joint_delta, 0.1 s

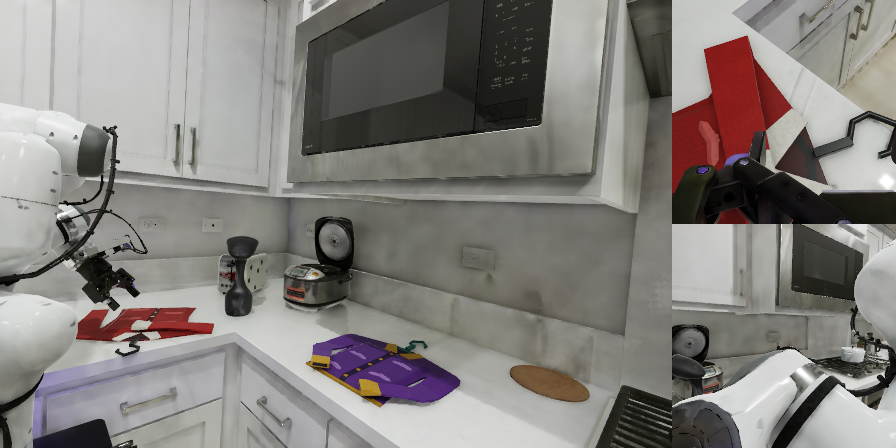R joints 40 10 37 -122 -47 100 -34, 276 414 123, 56 -44 -70, -71 -69 -14, 87. Camera 29 -705 440, 70 71 -4, 71 -70 7

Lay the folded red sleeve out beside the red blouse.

R523535507526443484459500
